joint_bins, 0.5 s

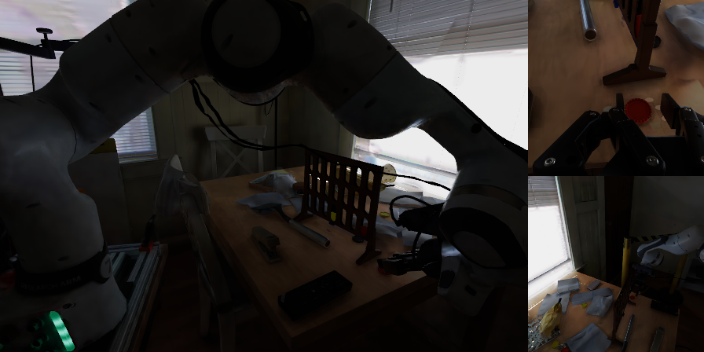R joints -4 58 -12 -78 57 95 37, 639 54 35, -18 80 -57, 97 23 1, 45. Camera 260 -430 422, 15 94 -31, 99 -16 0

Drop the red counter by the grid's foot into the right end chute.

128 135 129 134 127 129 129 133
